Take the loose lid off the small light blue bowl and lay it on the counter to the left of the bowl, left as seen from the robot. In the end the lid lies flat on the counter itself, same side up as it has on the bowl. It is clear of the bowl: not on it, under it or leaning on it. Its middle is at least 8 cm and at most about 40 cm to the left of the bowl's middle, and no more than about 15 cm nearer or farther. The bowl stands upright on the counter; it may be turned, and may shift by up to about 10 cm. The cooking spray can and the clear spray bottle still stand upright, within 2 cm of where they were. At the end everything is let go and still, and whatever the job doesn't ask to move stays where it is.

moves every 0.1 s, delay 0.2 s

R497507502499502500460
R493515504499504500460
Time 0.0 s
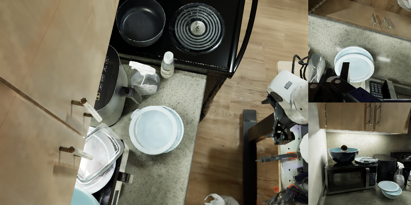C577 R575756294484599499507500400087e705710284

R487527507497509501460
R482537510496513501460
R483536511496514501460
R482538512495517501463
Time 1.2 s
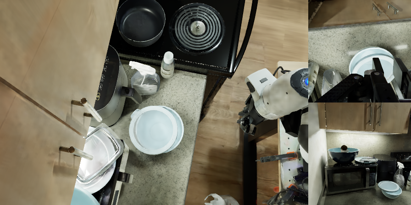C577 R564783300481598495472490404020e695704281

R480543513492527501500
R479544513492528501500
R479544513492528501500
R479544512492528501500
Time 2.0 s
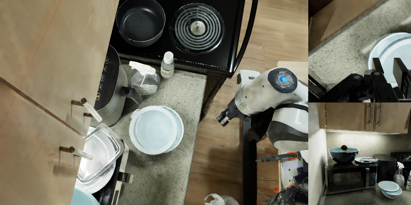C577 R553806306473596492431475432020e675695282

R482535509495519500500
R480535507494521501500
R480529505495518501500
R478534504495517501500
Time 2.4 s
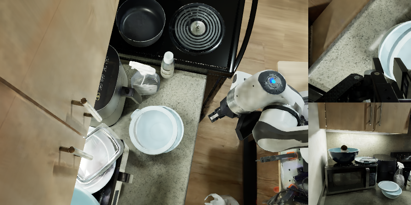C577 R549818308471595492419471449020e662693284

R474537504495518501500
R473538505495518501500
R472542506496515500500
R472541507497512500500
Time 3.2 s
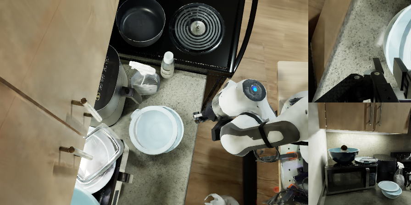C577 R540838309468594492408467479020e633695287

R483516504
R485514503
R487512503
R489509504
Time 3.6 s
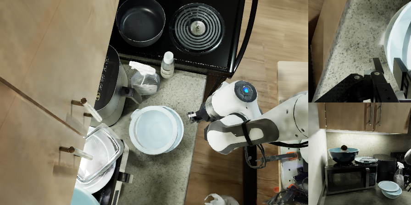C577 R536844309468594492407467482020e623698286

R490508504
R490507505
R490508505
R491507505
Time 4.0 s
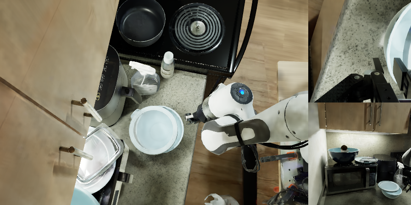C577 R534847309468595493407467482020e619700286

R492505506
R494503506
R495501506
R495500505
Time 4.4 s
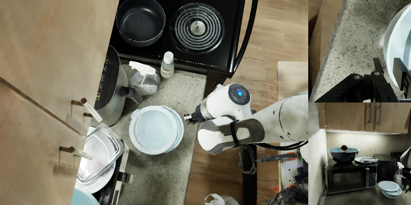C577 R533849309468595493407467481020e617701286

R495499505
R496499504
R498500503
hold
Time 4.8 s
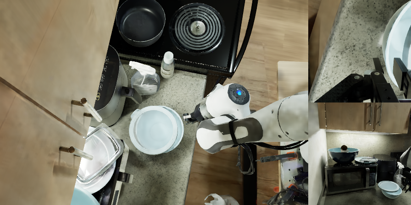C577 R532849310468594493408467482020e616701286

hold
hold
hold
hold
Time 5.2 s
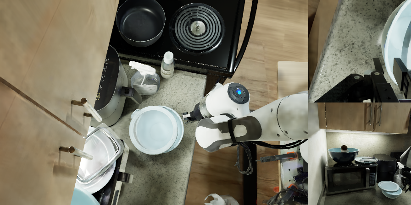C577 R532849310467594493408466482020e615702287

R498501499
R495503498
R492505496
R490508495
R489511495
R490513496
R491515498
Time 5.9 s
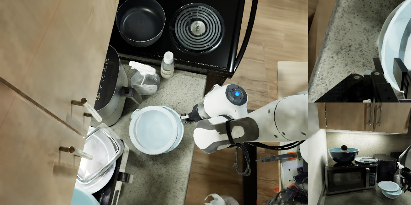C577 R530850309467594493408466482020e614703287

R492516499
R492517501
R492517501
R492516501
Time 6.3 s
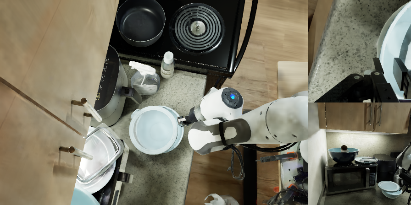C577 R528854307467594493408466482020e609705287

R492515501
R493511501
R494510501
R495509501
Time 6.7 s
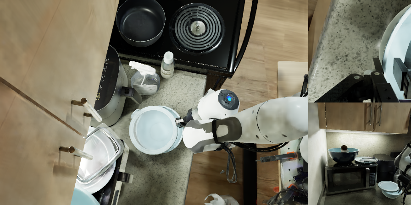C577 R526859307467594493408467482020e605708287

R495508501
R496508501
R496507501
R497505501
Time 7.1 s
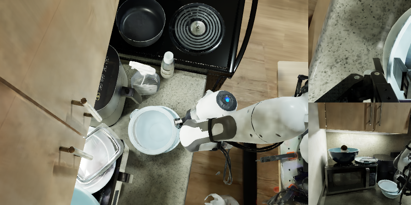C577 R525862307467594493407467482020e602710288

R497503501
R498501501501499501480
R498500502501499501480
R498499502501500501483
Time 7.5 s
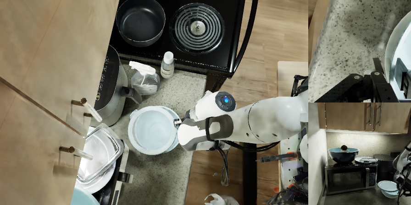C577 R525863307467594493408467482019e601712288

R499500502501500500492
R500500502501500500493
R500500502500500500493
hold
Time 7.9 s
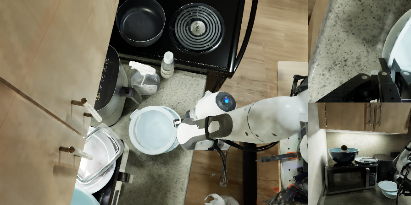C577 R525863307467594493408466481007e601712289

hold
hold
hold
hold
hold
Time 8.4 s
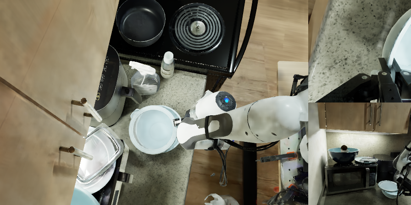C577 R525863308467594493408466481007e601712289

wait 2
R501496499
R503493498
R510492497
R517491496
R525491494
R531491492
R527490493
R526490493
R524491494
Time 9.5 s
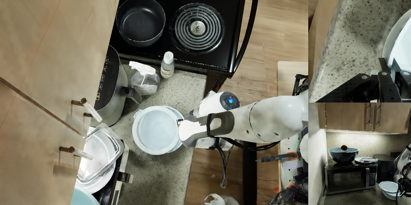C577 R529863307467594493408466481007e602711289

R522491494
R520491495
R519492495
R518493495
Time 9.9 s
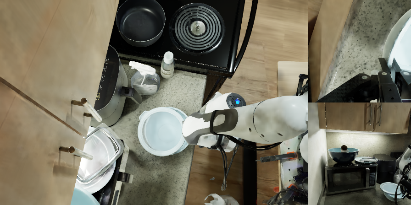C577 R534863306467594493408467481007e603710289

R515493495
R513495495
R512497495
R511497496
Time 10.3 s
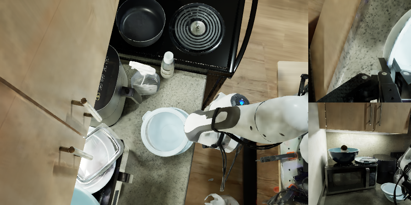C577 R536864306467594493408466481007e604709289

R510497496
R509497496
R509497496
R509497496
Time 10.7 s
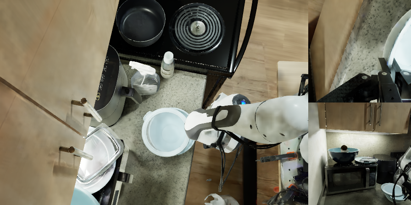C577 R537864305467594493408466481007e604709288

R509497496
R508497497
R506497497
R503497497
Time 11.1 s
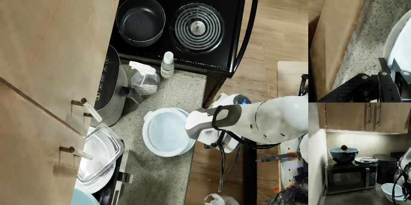C577 R538864305467594494408466481007e605709288

R500497498
R497497499
R496497500
R495497500
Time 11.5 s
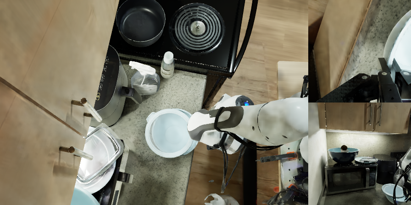C577 R540864304468594493408467481007e605708287

R496497501
R496497501
R497498501
R498499501
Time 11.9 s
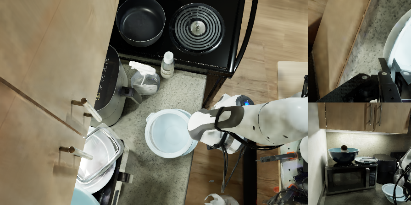C577 R540863304467594493408466481007e606708287

hold
hold
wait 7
R499501501500500500514
R499501500500500500508
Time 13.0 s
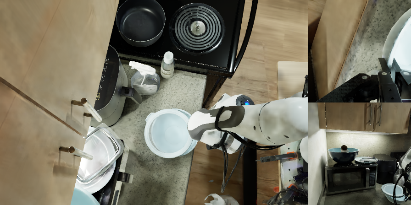C577 R539863304467594493408466481007e606707287

R499501500500500500507
R501502500
R502503500
R502503500
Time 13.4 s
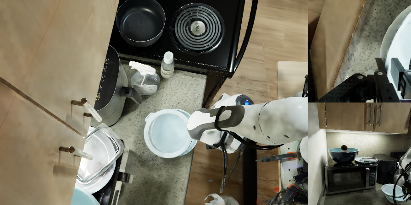C577 R539862304466594493408466481014e606708287

R502503499
R502503500
R502503500
R502503500
R502502500
R503499500
R505495500
R507489500
R510483500
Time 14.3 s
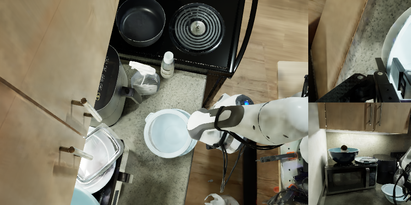C577 R539863304467594493408466481015e606708288

R512475500
R514468500
R513460499501498499500
R512464498
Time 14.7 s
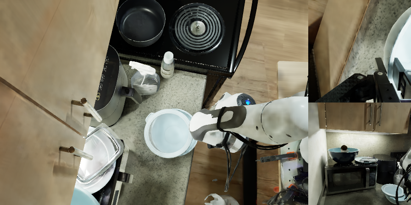C577 R541861305467594493408467481015e608706288

R511458497501497498500
R497461499502493496540
R484465501502489494540
R484473500502491494540
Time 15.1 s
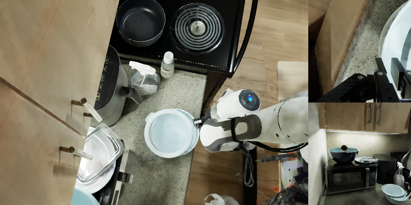C577 R542853306470595494408469478016e617701287

R483479500502492494540
R475485500503489492540
R464488501503486490540
R467491501502489492535
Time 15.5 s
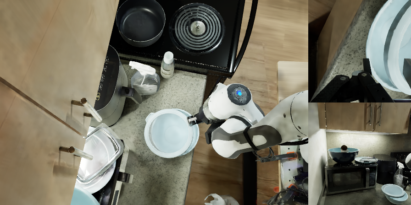C577 R538847308476597493409476468048e622699288

R461495504503488491527
R457500505505485489518
R450502506506482487509
R445503507506481487500
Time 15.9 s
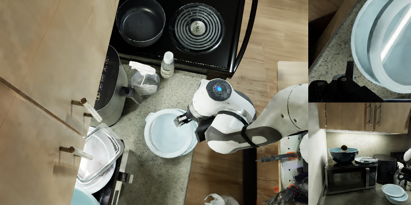C577 R530843310486599493412484455082e620700289

R442505509506481487500
R441506510507481487500
R451506508506484489500
R452507508505486491500
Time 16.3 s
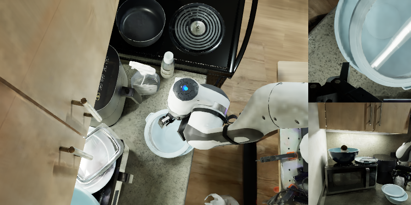C577 R518843312499600495420497440087e609705289

R455507507505487492500
R458506507504488493500
R466504505504490495500
R470506504503492496500
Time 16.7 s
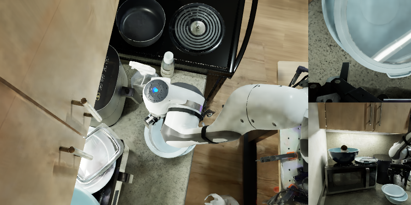C577 R507844314509600499428506431087e599714289

R474506503503494498500
R477506503502495498500
R479505502502496499500
R482504502502496499500
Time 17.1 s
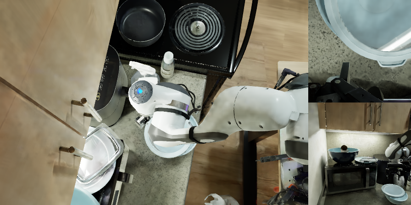C577 R500847316512599501431509428087e593720289

R483504501502496499500
R484504501501497499500
R485504501501497499500
R487503500501497499500
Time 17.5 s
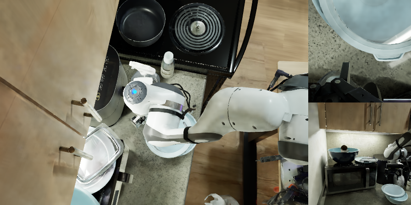C577 R497848317512599502432510427087e590723289

R489501499501497500500
R491499498501497500500
R492498497501497500500
R492497497501497500500
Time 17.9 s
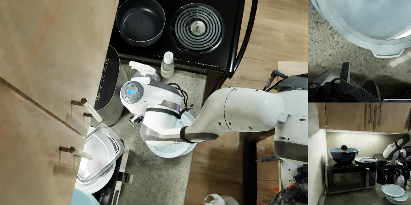C577 R495850318513599502432510427087e588725290

R493498497501497500500
R494498497
R496500497
R498500497
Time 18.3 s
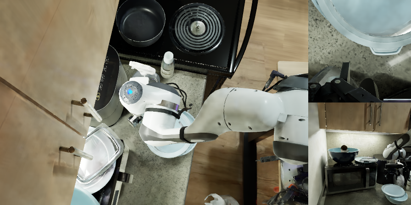C577 R494849318512599502433510427087e588726290

hold
hold
hold
hold
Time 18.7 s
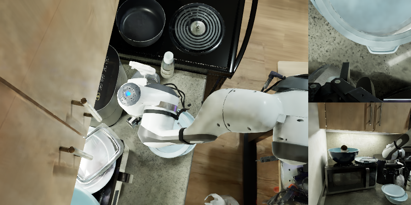C577 R493850317513599503434511426087e587726289

hold
R499503500
R497506500
R497511500
R496515501500499500500
R497519501
R497520501
R497520501
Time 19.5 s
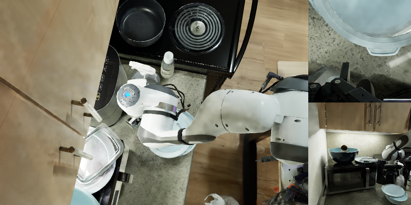C577 R493852317514599503434511425087e586728289

R496519501
R495515501
R495513501
R496511500499499503500
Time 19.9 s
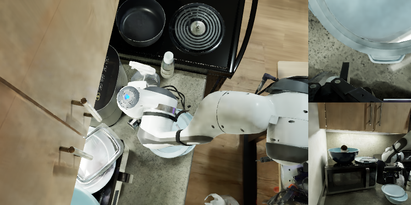C577 R494857317515599504435513425087e585730289

R497511500499499503500
R496508500499500503500
R498507500499500503500
R500507499499500503500
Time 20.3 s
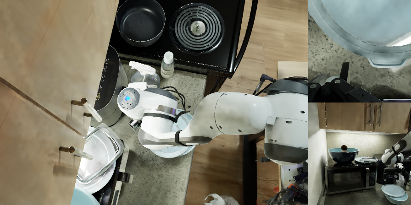C577 R494860317515599504436513425087e584732289

R499505499499500503500
R499505499499500503500
R499504500499500503500
R499503500499500503500
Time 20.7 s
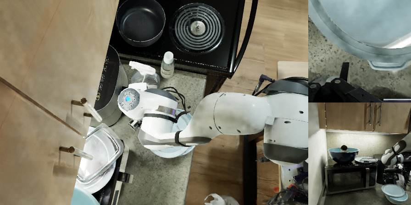C577 R495861317516599504436513424087e583732289

R499503500499500503460
R499503500499500503460
R500502500499501503460
R501501499499501502460
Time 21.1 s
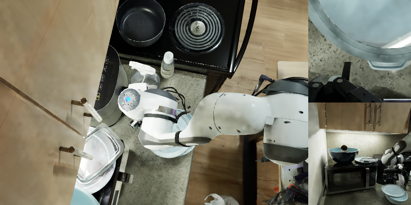C577 R494862317515599504436513424080e583732289

R502499499499501501460
R501498498499501500460
R501497498499501500460
R501496498499500500460
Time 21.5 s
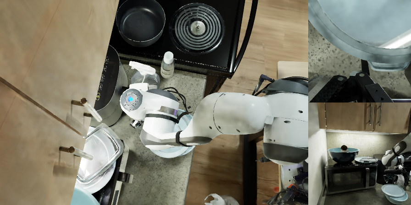C577 R494863317513599504436512424046e583732290

R501497498499500500460
R501497498499500500460
R501498499
R501498500
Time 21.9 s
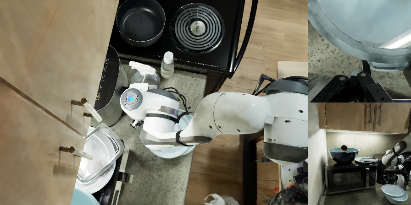C577 R494863317513599503435511425045e584732290

hold
hold
hold
hold
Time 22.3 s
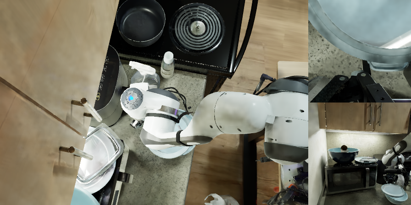C577 R494862317513599503435510425045e584731290

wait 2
R502494500
R503488500
R510477496500502500490
R517469493500505500490
R522470481501512500490
R524474470502520500490
R524482464503525501490
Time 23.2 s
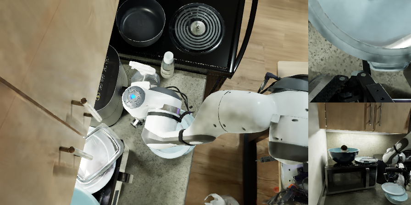C577 R495857316511599502434509425045e587728289

R522489463504527501490
R520494468504528502490
R518497472505529503490
R517497475505530503490
